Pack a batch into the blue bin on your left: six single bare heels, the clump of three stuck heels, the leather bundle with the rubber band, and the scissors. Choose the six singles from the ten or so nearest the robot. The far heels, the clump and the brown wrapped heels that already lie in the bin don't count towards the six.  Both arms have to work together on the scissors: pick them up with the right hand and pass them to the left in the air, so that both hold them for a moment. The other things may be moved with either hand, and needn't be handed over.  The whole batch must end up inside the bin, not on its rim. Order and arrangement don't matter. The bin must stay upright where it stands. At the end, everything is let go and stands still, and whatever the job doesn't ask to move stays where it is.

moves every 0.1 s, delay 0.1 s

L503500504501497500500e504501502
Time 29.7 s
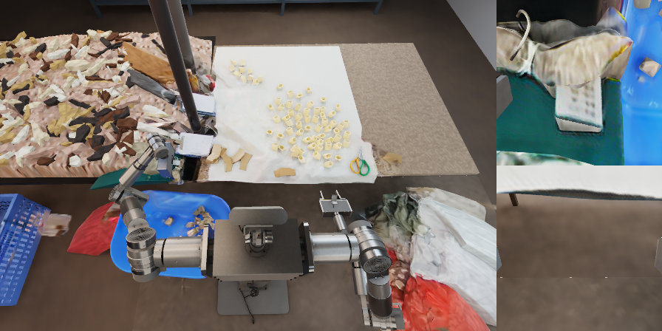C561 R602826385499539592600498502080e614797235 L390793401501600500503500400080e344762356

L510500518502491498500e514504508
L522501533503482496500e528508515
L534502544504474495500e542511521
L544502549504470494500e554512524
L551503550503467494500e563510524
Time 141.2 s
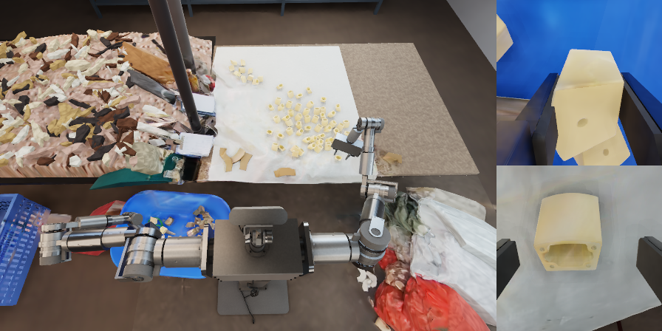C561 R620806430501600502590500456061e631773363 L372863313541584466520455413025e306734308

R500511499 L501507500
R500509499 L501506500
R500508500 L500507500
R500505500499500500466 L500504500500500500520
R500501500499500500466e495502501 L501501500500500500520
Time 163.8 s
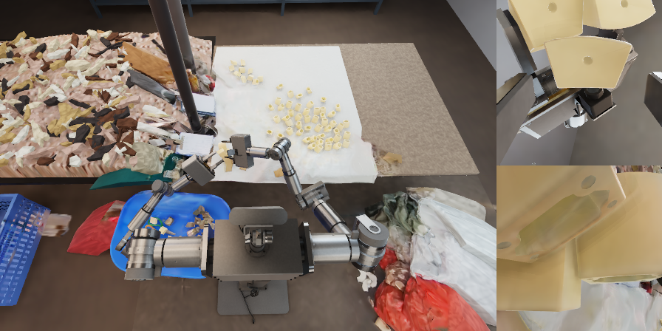C561 R459762416425551541487427567071e557784355 L455757404582464544451416523056e344800308

Re513497509 L505497502500500500469
R501501501 L501499500500500500469
L500500500500500500486
hold
hold
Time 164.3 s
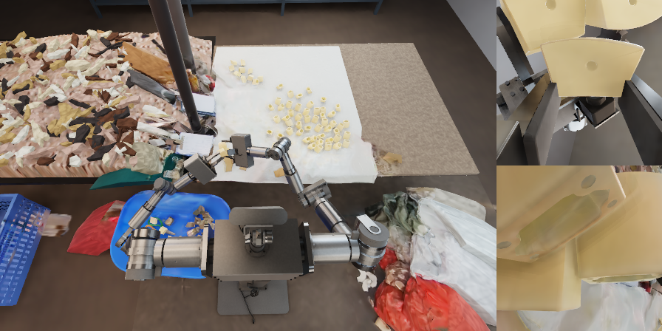C561 R459761417425551541487427567071e560783357 L457757405582464544451416524029e344798311

hold
R500500500500500500514 L500500500500500500507
R500500500500500500511
hold
hold
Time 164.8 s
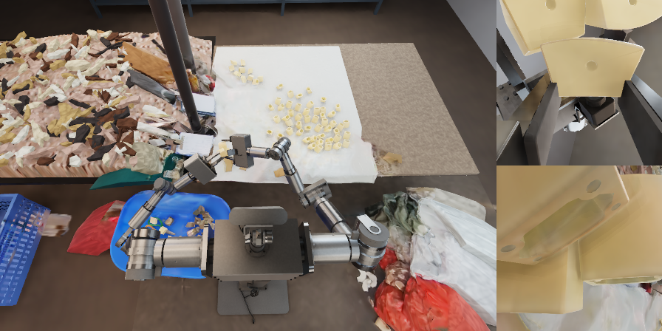C561 R459761416425551541487427567081e560783358 L457757405582464544451416524029e344798311

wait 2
R503488499 L494493503
R505476498 L489486506
R506463497 L484481509
R507456496 L481477510
R504471498 L488485507
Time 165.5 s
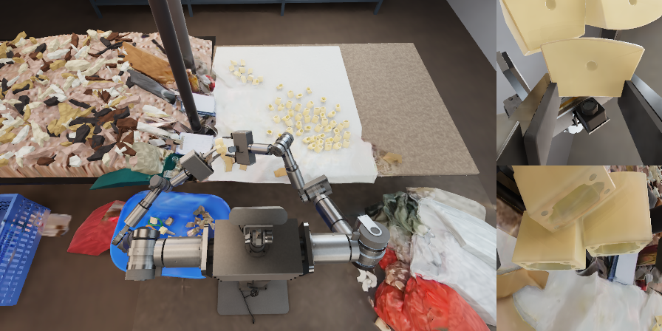C561 R462752415425552541487428568081e559778361 L452751408582464544450417524029e341795313

R501489500 L496495503e494493505
hold
hold
hold
hold
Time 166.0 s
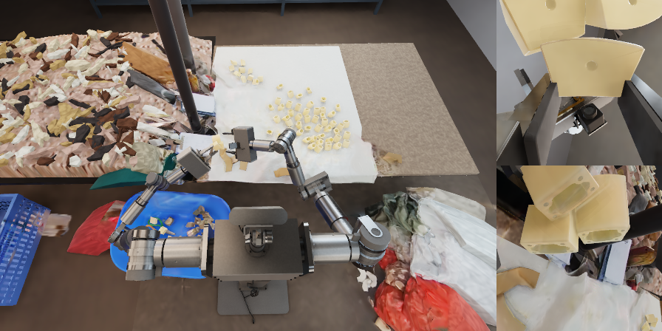C561 R462746415425551542487427567081e558774364 L450748409582463544450417524029e337791315

L503505496500502502500e498498500
L511520484501506507500e492493501
L519541469501511514500e485486501
L522564453500515520500e478479500
L517583437499520525500e473472500
L505600423497524529500e471467500
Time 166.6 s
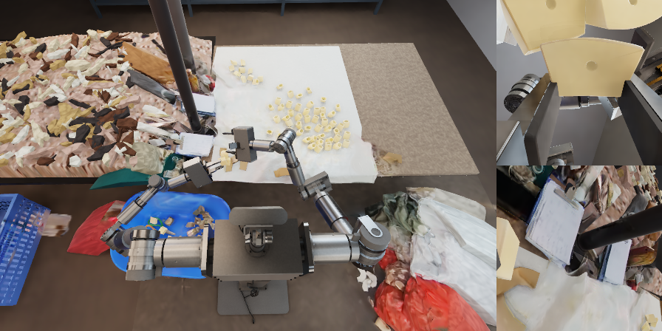C561 R462746415425551542487427567081e558774364 L458768394595484527476408530029e331785315

L486609413495525532500e470462500
L464612405493526534500e471459499
L442607400491526535500e473458499
L423594402490525534500e476458498
L412577408489523532500e480460498
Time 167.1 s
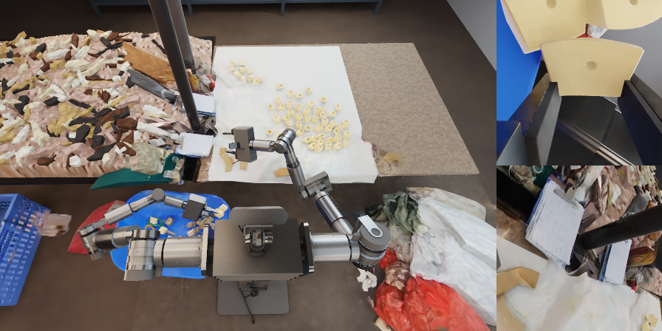C561 R462746415425551542487427567081e558774364 L443823345588542479547419535028e317766315

L410558420489520529500e484464499
L417539434491516524500e488469498
L434523452493512518500e491476498
L460511472496507511500e495485499
L485504489498502504500e498494500
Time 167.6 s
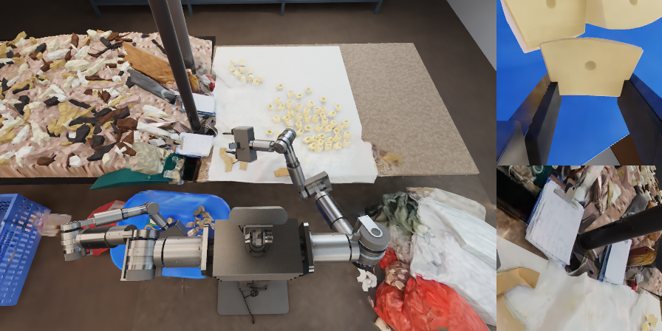C561 R462746415425551542487427567081e558774364 L405847310553566447585453526028e310751314

L497500498
hold
hold
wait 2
L500506500
L500512500
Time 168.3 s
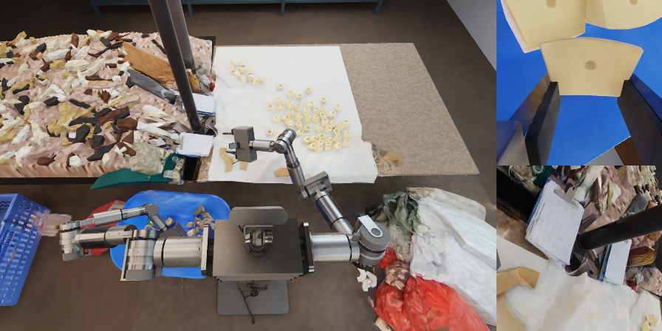C561 R462746415425551542487427567081e558774364 L403848308551567446586455525028e310751314

L501515499
L501515499e504521487
L500509499e502520483
L502509497
L502513498
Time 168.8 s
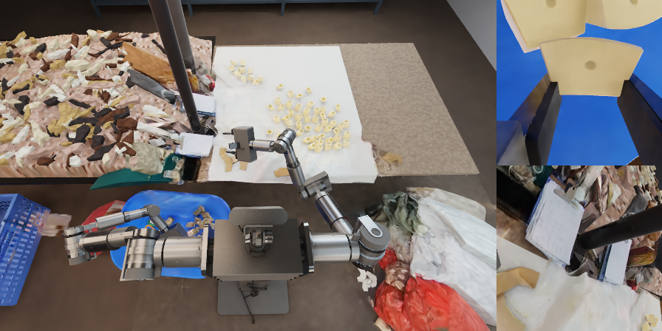C561 R462746415425551542487427567081e558774364 L403854309551567446586455525028e312757310

L501513499
L501509500e504514490
L500507500e503513489
L502505498500500499523
L501502499500500500523
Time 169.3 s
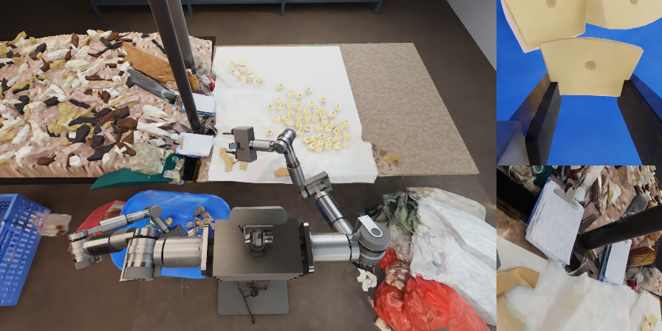C561 R462746415425551542487427567081e558774364 L403859309551567446586455525035e313763307

L501500500500500500508
hold
hold
hold
L495490505
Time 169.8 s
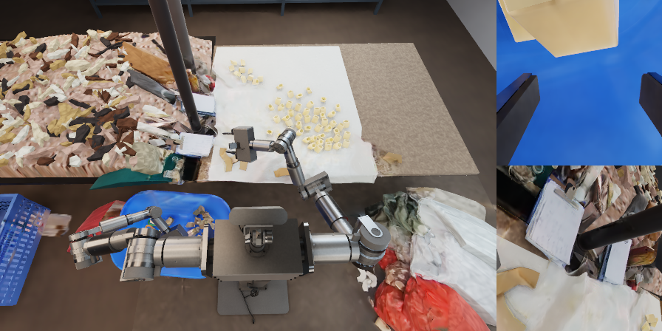C561 R462746415425551542487427567081e558774364 L403859308551567446586455525051e313762307

L490481511
L486465515
L485451516
L483446517
L483446517
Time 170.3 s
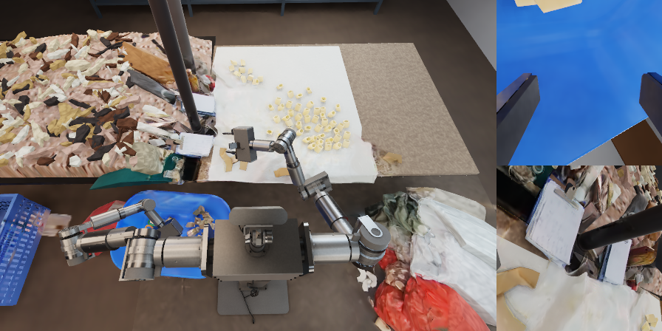C561 R462746415425551542487427567081e558774364 L398842313552566445585454525051e309751309

L484446518
L484446518
L484446518
L484446518
L490469512e499472499
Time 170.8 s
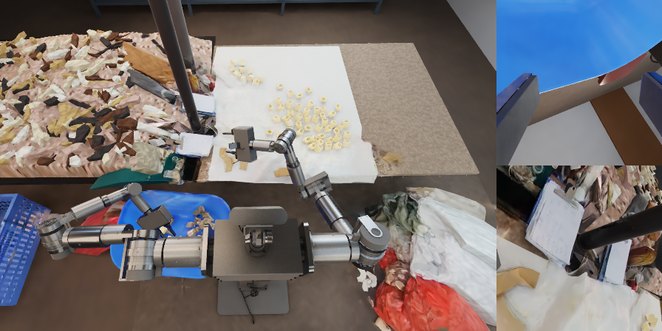C561 R462746415425551542487427567081e558774364 L391814321552565445585455526051e306729309

L496492506e500488501
hold
hold
hold
hold
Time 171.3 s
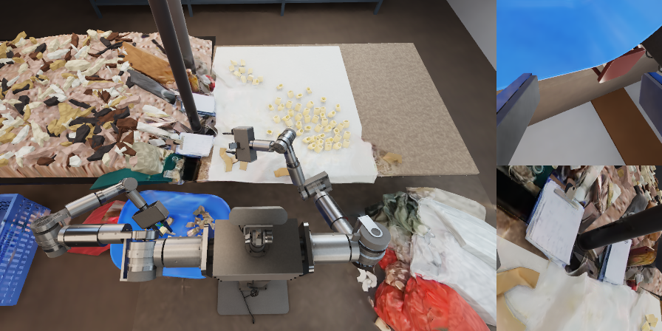C561 R462746415425551542487427567081e558774364 L389808323551566445586455525051e305723309

hold
hold
hold
hold
hold
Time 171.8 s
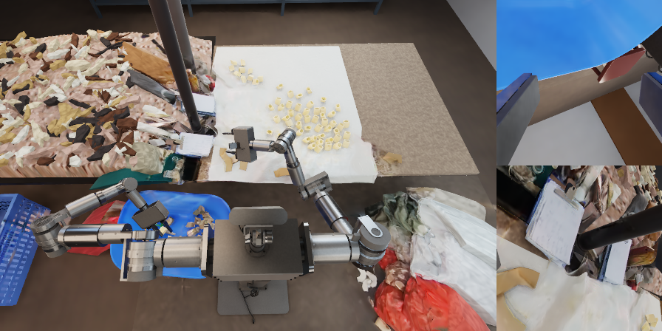C561 R462746415425551542487427567081e558774364 L389808323551566445586455525051e305723309

hold
hold
hold
hold
hold
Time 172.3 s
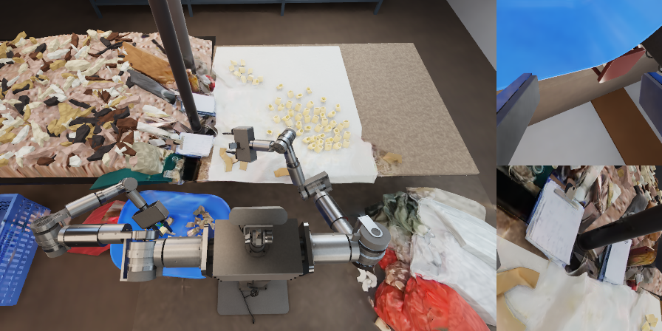C561 R462746415425551542487427567081e558774364 L389808323551566445586455525051e305723309

done
